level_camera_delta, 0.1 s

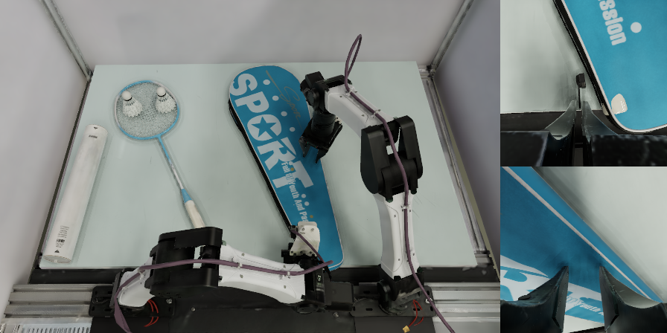R 154 907 572, 5 100 6, 84 -1 -54, 32. L 90 922 275, 1 63 78, 100 1 -3, 4. Camera 947, -2 86 51, 100 2 0

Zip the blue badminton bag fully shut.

R498507498498500500500 L508501469498500501496
